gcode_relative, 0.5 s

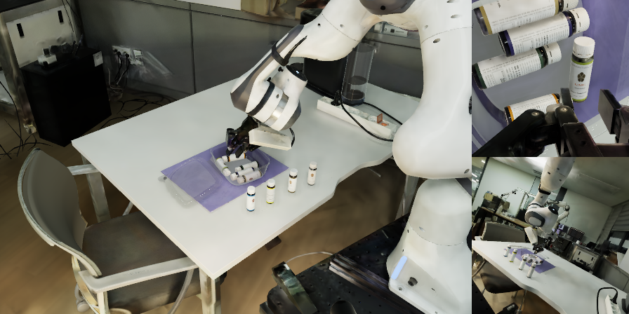R 627 87 73, 40 33 -86, 18 89 42, 30. Camera -307 679 836, 69 -44 -58, -54 -84 0

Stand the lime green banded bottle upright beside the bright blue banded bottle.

G91 G1 X2.6 Y7.7 Z-11.6 A-0.2 B0.0 C0.5 S31.0
